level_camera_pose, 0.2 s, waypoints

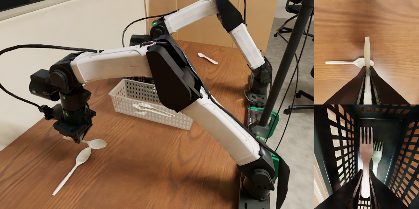R -24 490 786, -11 99 -1, 33 4 94, 15. L -238 469 453, -16 98 8, 40 -1 92, 9. Camera 540, 0 60 80, 100 0 0
R494622446489599499533504594015 L440617363484598508540499592009

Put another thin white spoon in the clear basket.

R495626448491600502534501594027 L455608381479597508536500593000
